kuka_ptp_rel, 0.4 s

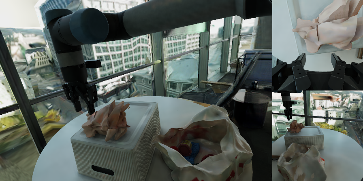R joints -162 -55 59 -94 -90 80, 658 354 279, 0 0 -100, -89 -47 0, 56. Camera 169 431 491, 80 -49 -34, -55 -83 -11

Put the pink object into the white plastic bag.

PTP_REL {A1 0.16, A2 2.12, A3 -0.57, A4 -1.56, A5 0.00, A6 0.15}
GRIP(56.4)
